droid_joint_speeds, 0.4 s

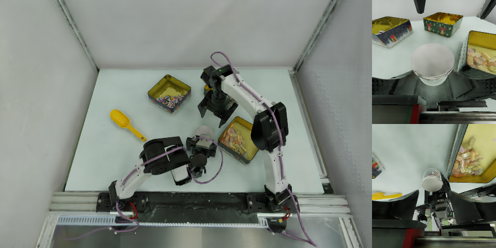R joints 31 123 116 -82 1 67, 329 -70 134, 1 -1 -100, -58 -82 0, 87. L joints -69 133 42 81 -55 -7, 287 -35 21, 97 -21 -8, -21 -98 -1, 82. Camera -179 13 951, 51 3 -86, 2 -100 -3

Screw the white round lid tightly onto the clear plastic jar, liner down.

[0.00, 0.00, 0.00, 0.00, 0.00, 0.00, 0.00, 0.00, 0.00, 0.00, 0.00, 0.00, 0.00, 0.22]
